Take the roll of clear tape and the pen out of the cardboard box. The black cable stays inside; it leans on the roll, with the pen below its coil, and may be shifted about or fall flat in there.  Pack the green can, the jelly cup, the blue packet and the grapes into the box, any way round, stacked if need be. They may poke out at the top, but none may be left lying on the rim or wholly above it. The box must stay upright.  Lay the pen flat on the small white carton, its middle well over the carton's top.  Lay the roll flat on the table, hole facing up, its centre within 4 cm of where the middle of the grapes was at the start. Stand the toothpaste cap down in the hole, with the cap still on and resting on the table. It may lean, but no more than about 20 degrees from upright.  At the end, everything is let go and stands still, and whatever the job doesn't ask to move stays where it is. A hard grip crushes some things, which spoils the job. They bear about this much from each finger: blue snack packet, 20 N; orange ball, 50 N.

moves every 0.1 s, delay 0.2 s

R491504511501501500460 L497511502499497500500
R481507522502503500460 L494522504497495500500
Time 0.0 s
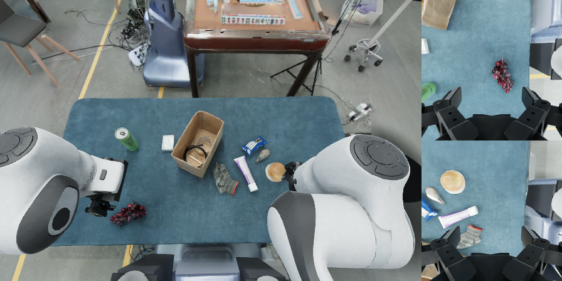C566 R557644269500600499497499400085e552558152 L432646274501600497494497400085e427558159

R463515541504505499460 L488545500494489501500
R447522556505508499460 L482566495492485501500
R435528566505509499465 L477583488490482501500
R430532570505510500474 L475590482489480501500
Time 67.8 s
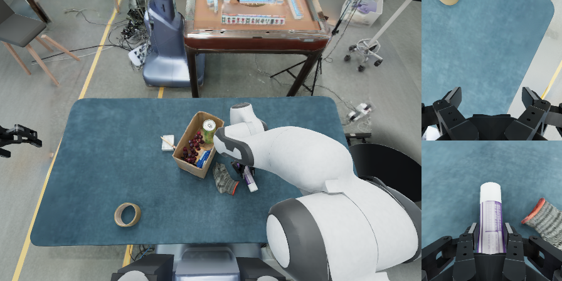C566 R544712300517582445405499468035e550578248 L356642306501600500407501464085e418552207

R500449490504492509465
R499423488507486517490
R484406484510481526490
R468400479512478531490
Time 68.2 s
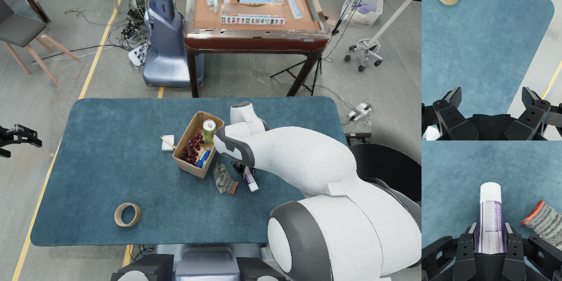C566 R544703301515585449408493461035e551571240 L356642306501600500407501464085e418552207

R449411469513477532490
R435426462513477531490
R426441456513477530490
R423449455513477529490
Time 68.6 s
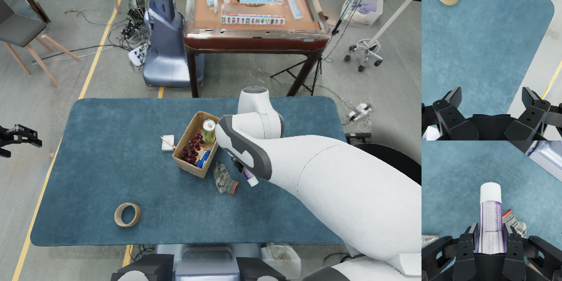C566 R532680299499592460422475443035e551560224 L356642306501600500407501464085e418552207

R421457457513476530490
R419462459514476530490
R416471461514476531490
R414479462515476531490
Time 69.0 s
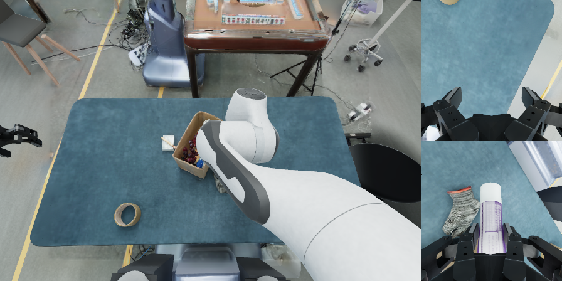C566 R503666289476592470450462422035e547553206 L356642306501600500407501464085e418552207

R412491463515476531490
R412501464514476530490
R412511465514476530490
R413518467513477529490
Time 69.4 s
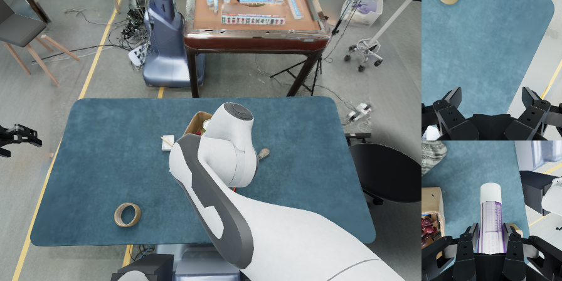C566 R478663281458587474477462410035e545552200 L356642306501600500407501464085e418552207

R413524469513477529490
R412527470513478529490
R412528471512478530490
R409526473512478530490
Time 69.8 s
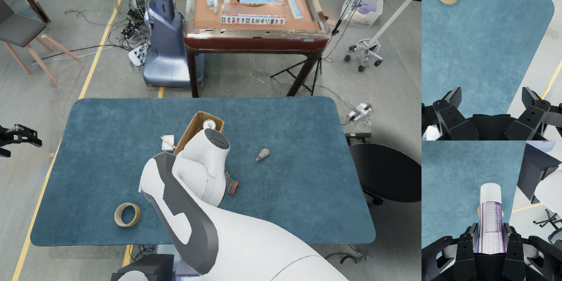C566 R453668271440576474508473404035e541554205 L356642306501600500407501464085e418552207

R414523478511479529490
R419520482511481527490
R435515488508486523490
R448510492507490519490
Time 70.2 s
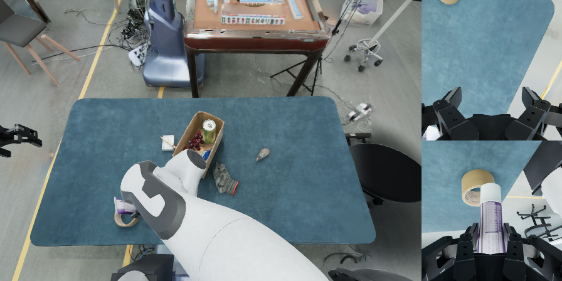C566 R429677261429562466534488407035e534559218 L356642306501600500407501464085e418552207

R466502498505494513490
R478496501504497509490
R485492502503499506490
R488489501502500505490
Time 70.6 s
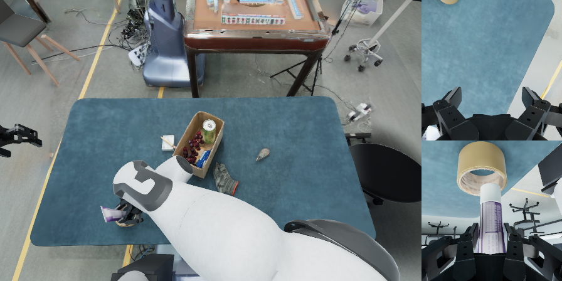C566 R419682259425555462543496410035e529565227 L356642306501600500407501464085e418552207

R490490500502500504490
R491490499502500504490
R493492499501500503490
R496495499
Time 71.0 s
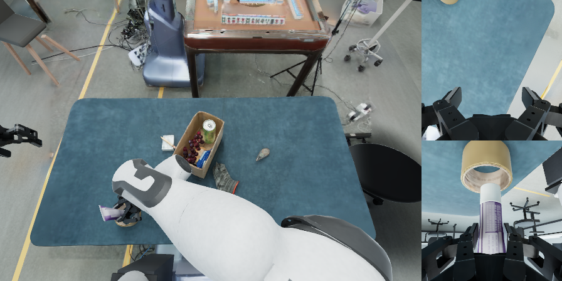C566 R417680260424553463543499410035e529566228 L356642306501600500407501464085e418552207

R499497500
hold
hold
hold
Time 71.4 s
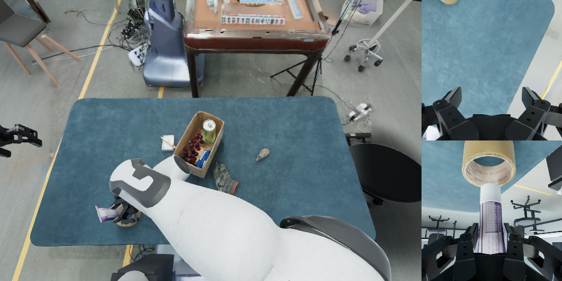C566 R416679260423553463543499410035e529566228 L356642306501600500407501464085e418552207

R499512503
R497525506
R499537506
R500544505
R500542504
R500536503
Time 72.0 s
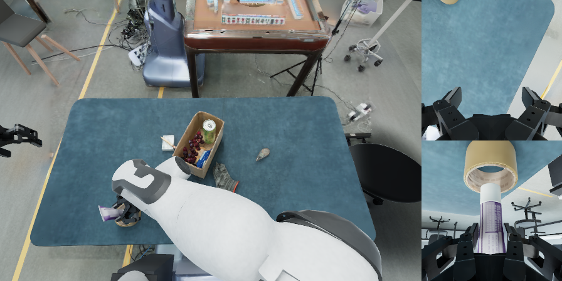C566 R417686260424553464543500410035e528569231 L356642307501600500407501464085e418552207

R500529502
R500525502
R499517502
R499511502
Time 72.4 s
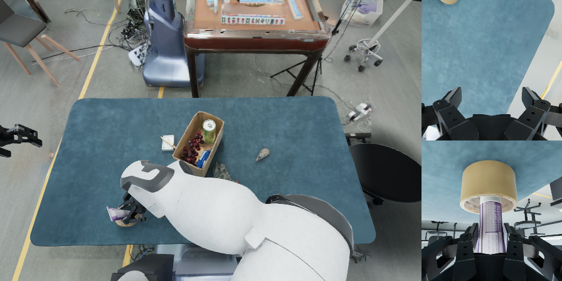C566 R418696260423553463543499410035e526574237 L356642306501600500407501464085e418552207

R498506502
R498504503
R498504502500500500540
R499505502500500500540
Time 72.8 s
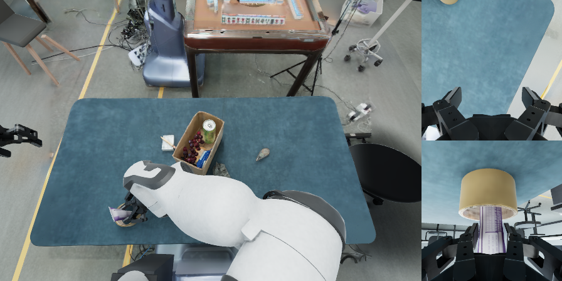C566 R418697260423553463543499410035e526575238 L356642306501600500407501464085e418552207

R499505501500499500540
R499505500500499500531
R509498503500499500521
R520491505500499500512
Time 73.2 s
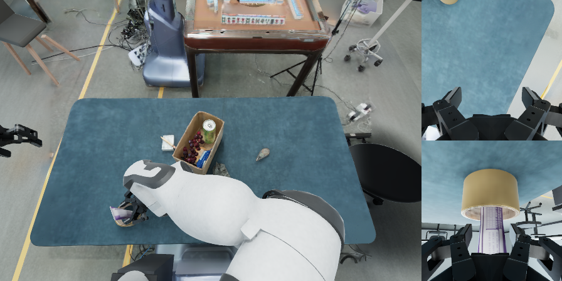C566 R418697261423553464543500410067e526575239 L356642306501600500407501464085e418552207

R531482509
R540474511
R546462509499498500510
R550454507499498500510
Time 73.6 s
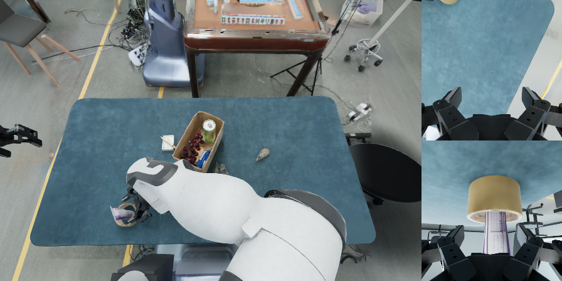C566 R422695266422552465541501409076e528573237 L356642306501600500407501464085e418552207

R549446505499498499507
R547442503498498497500
R537449500498498496500
R529458498498498496500
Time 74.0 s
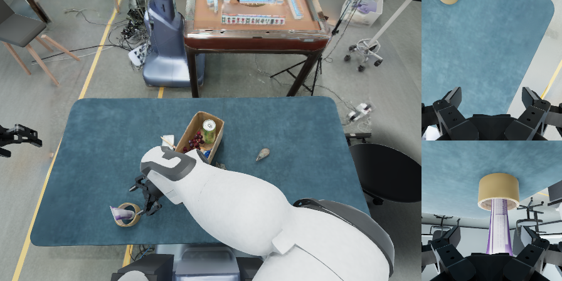C566 R431684271421550465542503409085e534567232 L356642306501600500407501464085e418552207

R521474492497498496500
R517487488496498496500
R515496487496498496500
R514499487496499496500
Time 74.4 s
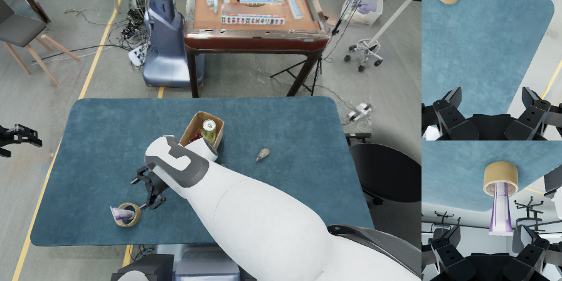C566 R435674274421551466542505409085e537562226 L356642306501600500407501464085e418552207

R514499488496499496500
R513498489496499496500
R511496492497499497500
R508496495
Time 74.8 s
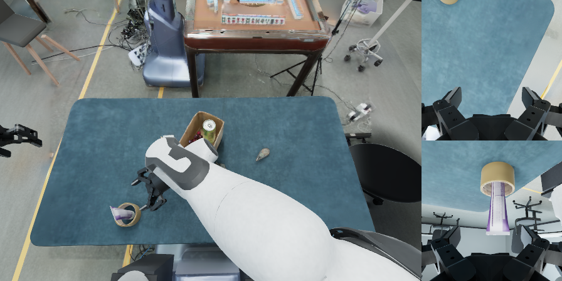C566 R437674272422552464543501410085e537561224 L356642306501600500407501464085e418552207

R504496497
R502498498
hold
hold
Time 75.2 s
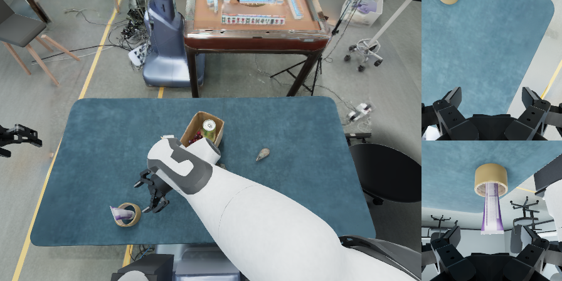C566 R439673271423552463543500410085e538560223 L356642306501600500407501464085e418552207

R498502500
R498501501
R498501501
R498501501
R498501501
R498501501
R498501501
R498501501
R498501502
R498501502
R498501502
R498501502
R499501502
R499501502
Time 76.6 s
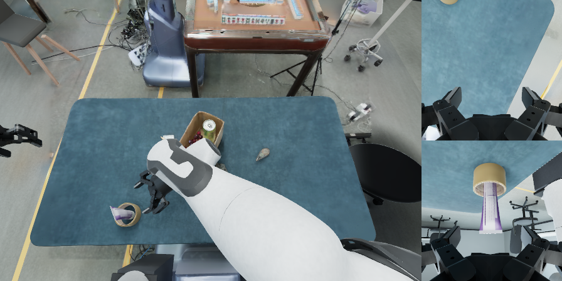C566 R439673270423552463543499410085e538560222 L356642306501600500407500464085e418552207

hold
hold
hold
hold
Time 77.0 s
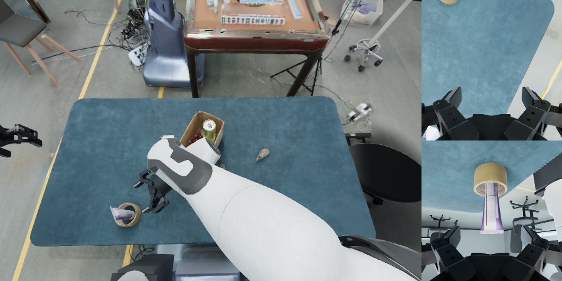C566 R439673271423552463543499410085e538560223 L356642306501600500407500464085e418552207

done
